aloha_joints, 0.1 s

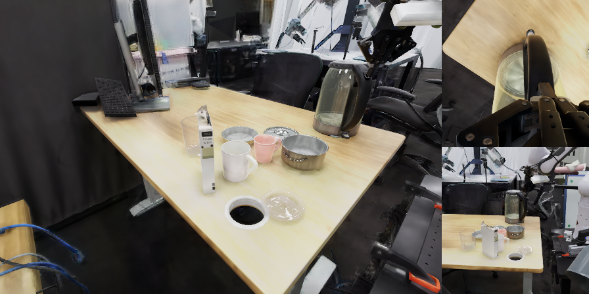R joints -25 -30 4 -162 -12 149 35, 381 -172 227, 22 -25 -94, 74 67 0, 0. Camera 204 527 340, 66 -57 -49, -67 -74 -2
[-0.439, -0.527, 0.069, -2.821, -0.217, 2.597, 0.617, 0.00]

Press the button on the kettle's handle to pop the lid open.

[-0.444, -0.498, 0.069, -2.817, -0.221, 2.619, 0.622, 0.00]
